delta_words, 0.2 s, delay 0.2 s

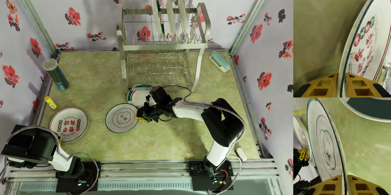R -35 884 408, -76 65 -2, 65 75 -13, 5. L -424 931 309, 25 65 72, 20 -76 62, 8. Camera 951, 1 86 51, 100 -1 0

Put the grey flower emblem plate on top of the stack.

R right 57 up 91 away 18 tipaway 3 cw 4 tipleft 7 close 5 L right 15 up 60 near 3 tipaway 5 cw 1 tipright 6 close 8
